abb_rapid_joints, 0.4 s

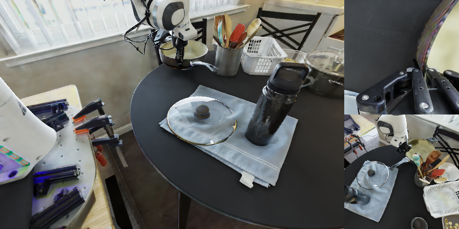R joints 16 50 8 -100 -3 159 64, 626 279 77, 10 13 -99, 65 74 17, 6. Camera 210 -402 481, 33 65 -69, 87 -49 -4
MoveAbsJ [16.0,50.3,7.5,-100.1,-2.6,158.6,64.2], vmax, fine, tool0;
g_MoveTo 6.1;

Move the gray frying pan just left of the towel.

MoveAbsJ [16.1,50.7,7.5,-99.4,-2.6,158.8,64.2], vmax, fine, tool0;
g_MoveTo 0.0;
